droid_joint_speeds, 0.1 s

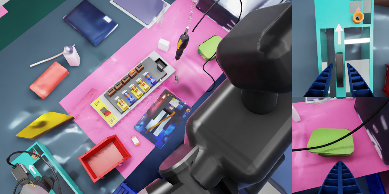R joints -11 -80 99 -114 59 69 55, 180 -407 62, 75 -13 -65, -17 -98 0, 0. L joints -26 85 -54 -65 -68 -37 -62, 360 570 98, 34 -1 -94, -5 -100 0, 33. Camera 62 298 1150, 23 -24 -94, -73 -69 0

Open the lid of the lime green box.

[-0.15, 0.27, -0.10, 0.28, -0.34, -0.09, -0.08, 1.00, 0.19, 0.58, 0.04, -0.66, 0.14, 0.10, -0.22, 0.65]
